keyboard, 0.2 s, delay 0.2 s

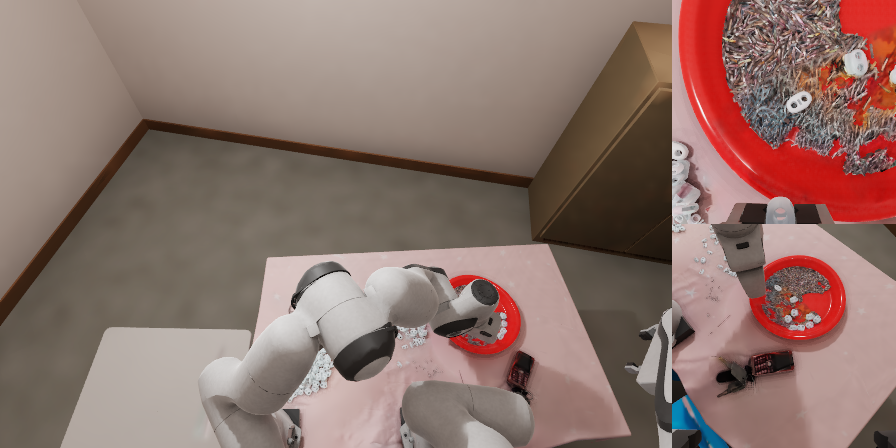R 642 829 227, -24 95 21, 66 0 75, 78. L 345 1116 376, 1 100 2, 90 0 -44, 12. Camera 1199, -2 82 57, 100 2 0

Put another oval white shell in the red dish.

L> d2 f13 w1 q1 x3
